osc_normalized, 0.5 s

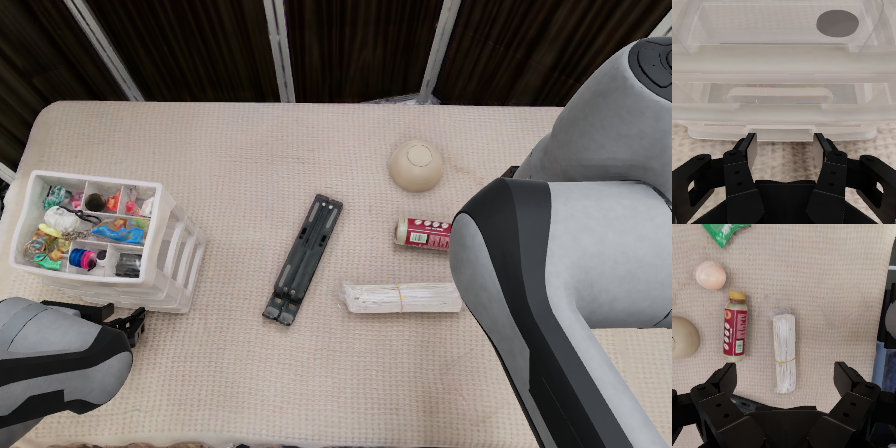R 333 -250 307, 0 0 -100, -100 2 0, 85. L 308 351 44, 58 -8 -81, -13 -99 0, 50. Camera 156 -45 839, 37 1 -93, -1 -100 -1

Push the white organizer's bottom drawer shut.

[0.000, 0.000, 0.000, 0.000, 0.000, 0.000, -1.00, -0.093, 0.017, 0.036, 0.007, 0.043, 0.009, -0.18]
